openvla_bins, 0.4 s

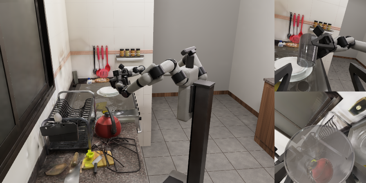R -163 -128 2073, -75 19 -63, -44 57 70, 67. L -135 -100 1908, 0 -49 87, 98 -18 -10, 87. Base. Camera 870, 0 -94 -34

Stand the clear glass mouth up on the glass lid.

123 147 127 178 133 128 153 127 128 109 127 125 129 249 128 128 128
